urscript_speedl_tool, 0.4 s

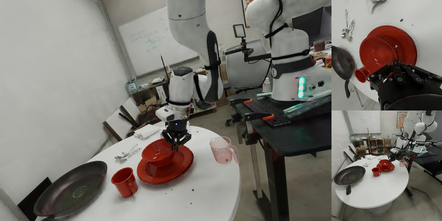R -78 373 607, -35 93 12, 90 37 -21, 4. Camera 455, -10 30 95, 95 31 0

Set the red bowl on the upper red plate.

speedl(in_tool([0.003, 0.014, 0.017, 0.00, 0.01, 0.01]), a=5)
rq_move(255)
